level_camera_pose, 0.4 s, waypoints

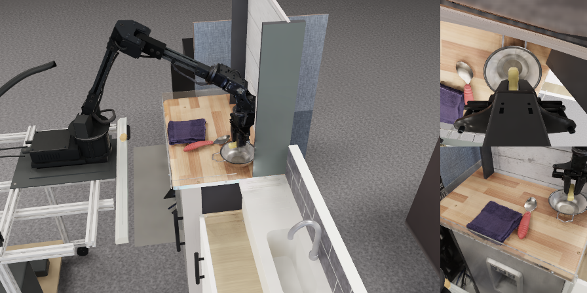R 48 698 880, -1 100 0, 40 0 -92, 12. Camera 770, 0 63 77, 100 0 0
R512675470499600500540500408012

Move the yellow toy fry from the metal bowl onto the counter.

R502674505498600500536501407000
